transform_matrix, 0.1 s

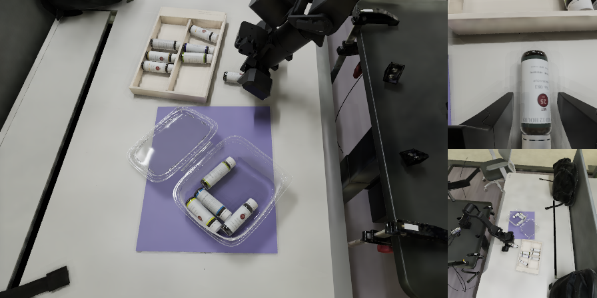R 436 -128 29, 58 -8 -81, -14 -99 0, 34. Camera 437 349 577, 5 -45 -89, -100 -7 -2
matrix: 0.802 -0.142 0.580 0.436 -0.116 -0.990 -0.081 -0.128 0.586 -0.003 -0.811 0.029; gripper: 0.034

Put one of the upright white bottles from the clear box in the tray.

matrix: 0.804 -0.144 0.577 0.435 -0.118 -0.990 -0.082 -0.128 0.583 -0.003 -0.812 0.022; gripper: 0.033
